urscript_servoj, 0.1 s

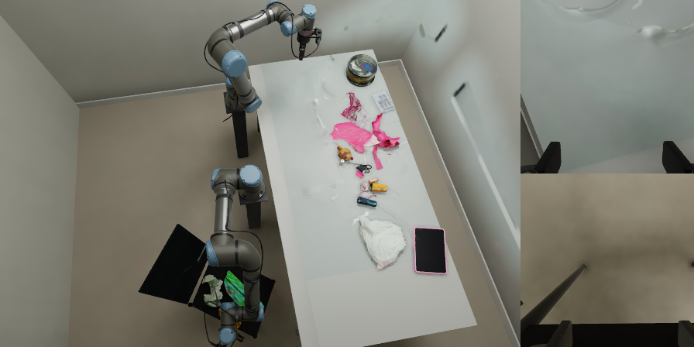R joints -188 -165 -65 -41 91 26, -234 -1046 -273, 0 0 -100, -82 57 0, 88. L joints -63 -77 -107 -87 92 43, 406 376 299, -1 0 -100, -28 -96 0, 88. Camera -65 -995 1866, 6 39 -92, 99 -16 0
servoj([-3.2819, -2.8729, -1.1349, -0.7181, 1.5928, 0.4598]) # right
rq_move(0) # right
servoj([-1.0940, -1.3397, -1.8717, -1.5106, 1.6019, 0.7534]) # left
rq_move(0) # left

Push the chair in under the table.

servoj([-3.2823, -2.8914, -1.1284, -0.7053, 1.5975, 0.4589]) # right
